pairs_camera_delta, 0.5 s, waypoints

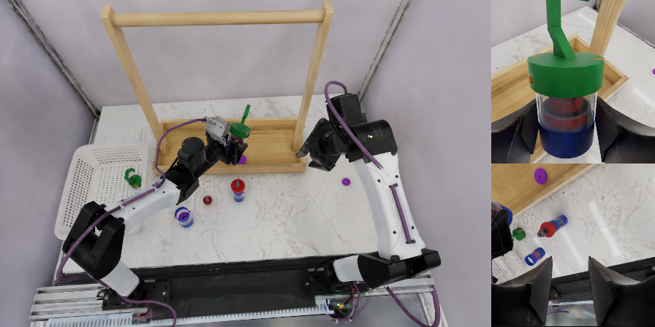R 164 -17 760, -18 1 98, 81 57 15, 40. L -27 -71 891, 64 -60 48, 77 50 -40, 56. Camera 965, -1 -50 -87

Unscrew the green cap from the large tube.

R: position x=+0 y=-2 z=+0 rotation rx=-0.2 ry=-0.2 rz=+0.6 grip=-1 | L: position x=+96 y=+49 z=+31 rotation rx=+9.9 ry=+0.9 rz=+12.6 grip=-40
